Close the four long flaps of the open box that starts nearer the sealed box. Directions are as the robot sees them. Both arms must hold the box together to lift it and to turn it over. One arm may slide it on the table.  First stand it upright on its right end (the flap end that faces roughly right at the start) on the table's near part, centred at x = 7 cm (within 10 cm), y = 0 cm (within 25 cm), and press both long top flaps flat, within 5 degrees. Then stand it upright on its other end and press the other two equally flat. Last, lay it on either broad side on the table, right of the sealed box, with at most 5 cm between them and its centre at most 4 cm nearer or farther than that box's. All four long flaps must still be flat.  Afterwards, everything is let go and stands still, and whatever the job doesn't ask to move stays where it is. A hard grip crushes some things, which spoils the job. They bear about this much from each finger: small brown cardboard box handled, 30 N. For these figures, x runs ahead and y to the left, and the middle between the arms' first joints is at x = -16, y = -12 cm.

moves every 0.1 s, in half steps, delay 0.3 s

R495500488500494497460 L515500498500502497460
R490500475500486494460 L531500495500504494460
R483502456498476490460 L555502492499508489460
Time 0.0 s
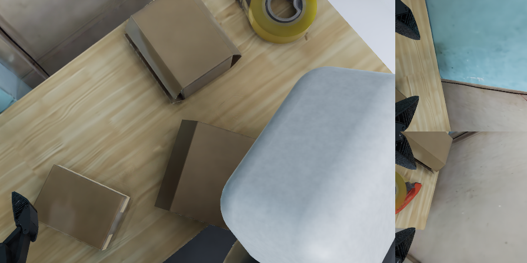C581 R539713366433558546558502582092e606702268 L412713260467559574591499541092e495702174

R479504442498470487472 L570502490500512484471
R485502457498478490487 L550500491501508490486
R483504456498476490494 L547502489501508490494
R480504445498470487500 L565504490500512484500
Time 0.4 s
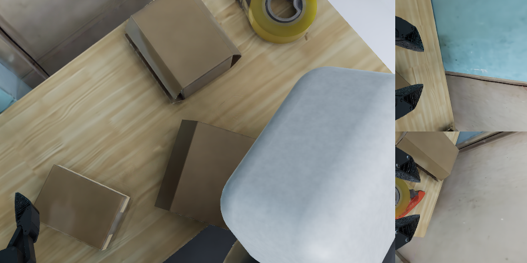C581 R537713360431562537548500588051e611700270 L420713259474561575593494537053e496701171

R485504457498478490500 L548504491499508489500
R485504457498476490500 L548502491501508490500
R480506445498468487500 L565504490501510487500
R486504461499478492500 L545504492501506490500e514484475
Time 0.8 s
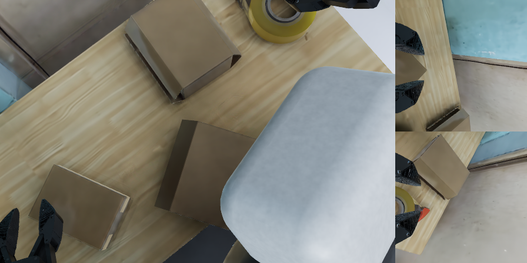C581 R533714350430567524531499595042e619697276 L431714257485562577594486530044e500699167

R486506461498476490500 L548504491499508489500e510482474
R481508449498468487500 L556508482498510487500
R478508443499462486500 L569508486499514483500
R477510442498462485500 L569510489500514482500
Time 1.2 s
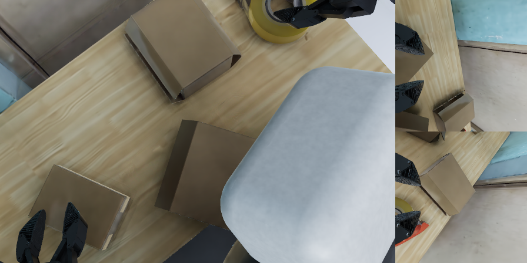C581 R530714342432572511514498599042e624693283 L442714256495562578595478524044e504696163

R478510446498462485500 L566510489500514482500
R480512447498462485500 L566512489500512482500
R481514452498464485500 L562514488499512483500
R483514453498464485500 L563514489500514482500e510474471
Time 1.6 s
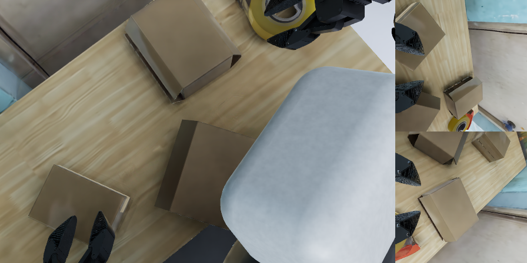C581 R526716330439579493488500599042e626687297 L455716253509562578593467515044e508693159

R483514456498462485500 L562514490500514482500e502474470
R483514456499462486500 L553518485498512485500
R485516460499462486500e454482561 L553518488499514483500
R485516460498462485500 L556518491500514482500
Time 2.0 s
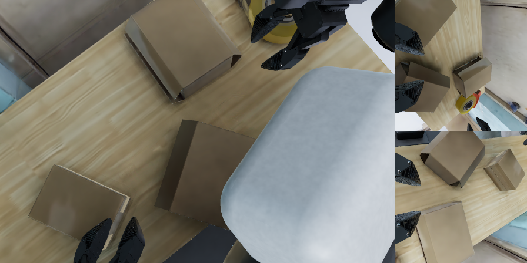C581 R522719319452585476463505593042e623681313 L468718251525560576589455506044e511688154

R484518464498464485500 L550520491500514482500
R485518466499464486500 L552518493500514482500e481482476
R487520467499462486500 L549520493500514482500e474482475
R485520466499462486500 L545524489497514482500
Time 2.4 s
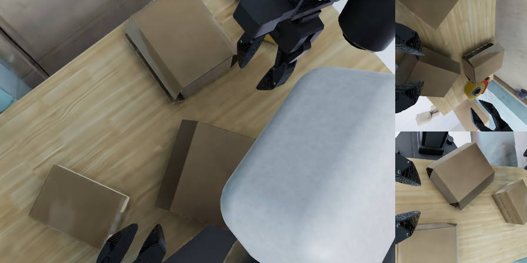C581 R519722310470588463440512579042e614678325 L478721249538556573584446498044e511685150

R485522471499464486500e432476544 L543524490497514482500
R487522472499466486500e432472541 L542520492500514482500
R491512489501480490500 L527512497502508489500
R493512486499480492500 L521512497501508490500
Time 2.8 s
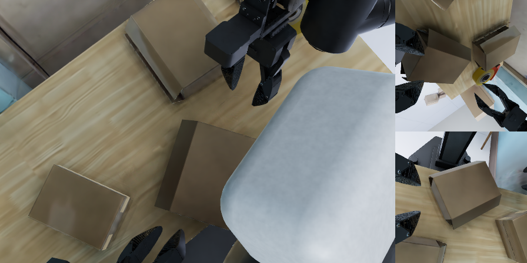C581 R517726303490589456423521560042e601675333 L488725248552551569576435491044e507682147

R493514486498478493500 L524514497501508490500e474496493
R493514486498480493500e459476520 L521514497501508490500e474496493
R497510492500486494500e467470522 L515512495498506493500
R496506499502488494500 L513508498500506494500
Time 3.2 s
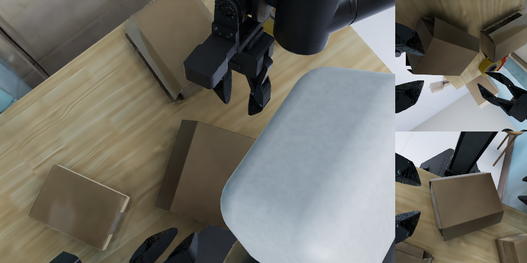C581 R515729299504589455415527545042e592672338 L493728247560546565569429486044e504682146

R496508496500490494500 L511506499501504493500
R495508493498490496500 L511506499501504493500
R497508495500490497500e475478513 L511506499500504494500
R497506495500490497500e473472516 L511504499500504494500
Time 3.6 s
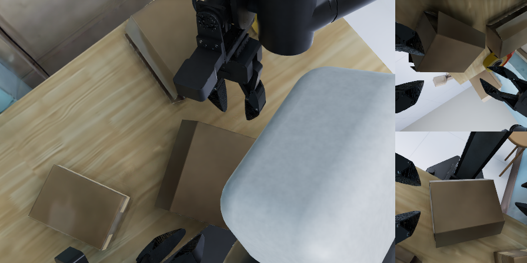C581 R514731297513589455412531536042e585668341 L496731246565543563565426483044e500682145

R497506500501490496500 L511504499500504494500
R497506497501494496500 L508504499
L504500501
Re496490504
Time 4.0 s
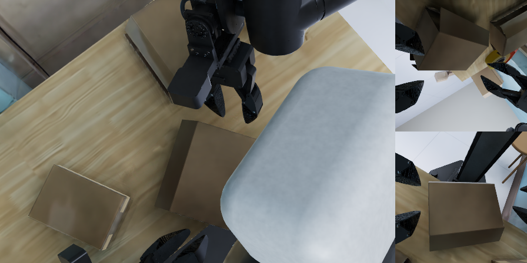C581 R514733295518588456410533529042e581666343 L498732246568541561562424482044e499682145

Re499490504
R499500504
hold
hold
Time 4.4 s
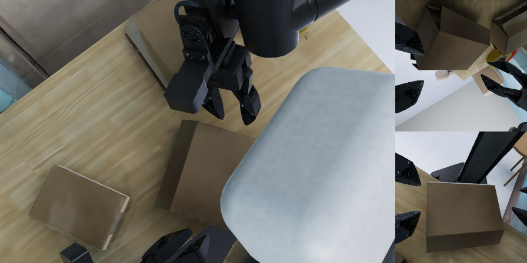C581 R514733295520588456410535528042e579665343 L498732246569540561561423482044e498682145

hold
hold
hold
hold
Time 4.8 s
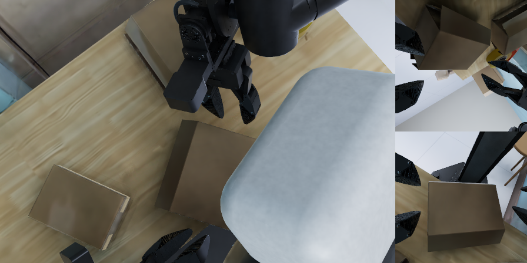C581 R514733295520588456410535528042e578665343 L499732246569540560561423481044e498682145

R500518506 L499520504
R502538510 L499540510500502500500
R503560508 L498562509
R504572504 L498572506
R504556498 L499558501
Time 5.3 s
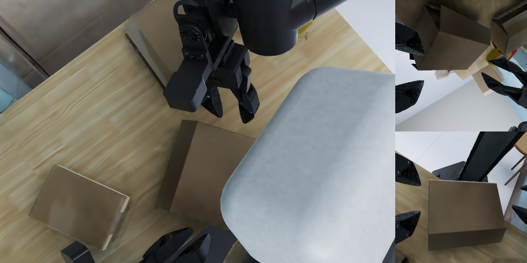C581 R513736296520588457410534528042e579665343 L499734246569539560560423481044e498683146

R504550496 L499554499
R498556496 L497560500
R501544487 L502548507
R499522480 L505526515
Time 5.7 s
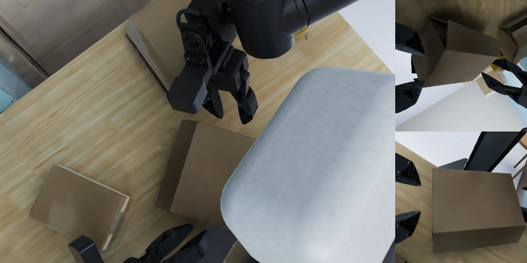C581 R514747297520588457410534528042e579669341 L499746248570539560560423480044e496686149

R494506476 L506508521
R497502476499500501500 L505502518501500501500
R497496473496496502500 L505498515504500501500
R497494473494494500500 L507494514
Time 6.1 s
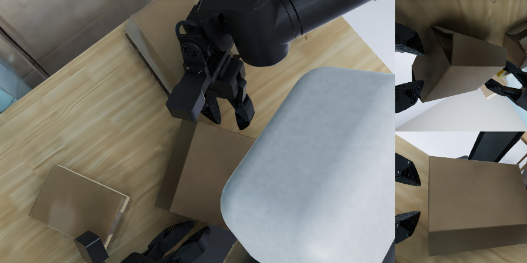C581 R513754296520588457411535528042e578672339 L499753249570539560560422481044e495688151

R496476478495496503500 L506476511
R497458479496496504500 L505458510504500501500
R491450476497496519500 L498450509511500515500
R486454474499498531500 L492452506514500526500
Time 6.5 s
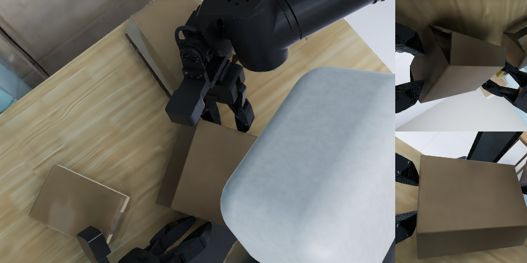C581 R513754294520588456411535528042e578672339 L500752251570539560560423480044e496688151

R487458470497498537500 L492454503516500533500
R487460467498496538500 L492454503516500533500
R488464465497496540500 L492456503516500533500
R488466463497496540500 L493460505518500534500
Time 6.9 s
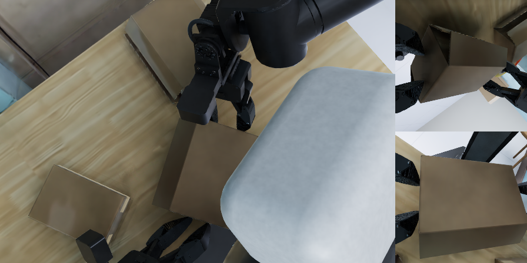C581 R511746293507590458407521530042e585669340 L498745251564546562570432477044e499684147

R491470462497496540500 L495464506518500534500
R488472460497494540500 L496466504516502533500
R489476458495492539500 L496470504516502533500
R489478458497492540500 L496474507519500533500
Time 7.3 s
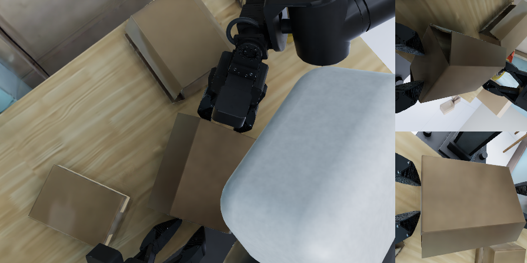C581 R507741292481590460405493531042e600667339 L495740250551555566585455472044e505675141

R490482457497492540500 L499478507519500533500
R493486454495492536500 L500482506516502530500e514452481
R500490455494492522500 L506486505511502515500e498470485
R500492455493492520500 L507486507511502515500
